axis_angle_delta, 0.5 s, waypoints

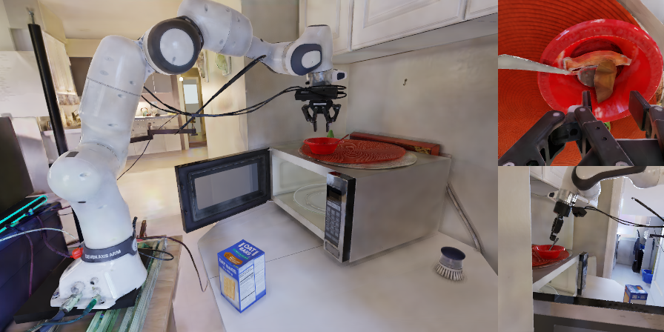R 698 261 413, 19 24 -95, -79 62 0, 43. Camera 287 -615 537, 14 95 -27, 99 -15 -4

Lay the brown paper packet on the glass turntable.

position: 0.1 1.0 -3.9; rotation: 0.07 -0.06 -1.00 2.1; gripper: 4.3
